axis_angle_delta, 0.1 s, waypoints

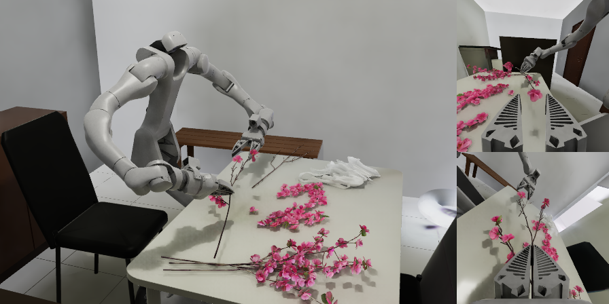R 371 -315 124, 41 80 -44, 76 -4 64, 4. L 310 5 141, -5 -97 -24, -100 4 4, 65. Camera 874 -1733 823, -32 88 -34, 94 34 0

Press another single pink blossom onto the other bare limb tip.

right position: -1.5 2.0 -1.5; rotation: -0.16 0.90 -0.41 10.3; gripper: 0.0
left position: 0.6 7.2 0.0; rotation: 0.50 0.23 -0.83 0.8; gripper: 6.6
